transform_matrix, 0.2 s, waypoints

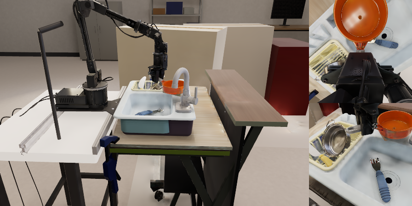R 250 -12 150, 0 -1 -100, -65 -76 1, 19. Camera 261 -900 421, -2 92 -39, 100 2 -1
matrix: 0.761 -0.648 -0.001 0.250 -0.648 -0.761 -0.009 -0.012 0.005 0.007 -1.000 0.150; gripper: 0.019

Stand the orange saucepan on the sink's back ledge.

matrix: 0.819 -0.574 -0.010 0.271 -0.574 -0.819 -0.003 -0.006 -0.006 0.008 -1.000 0.141; gripper: 0.000
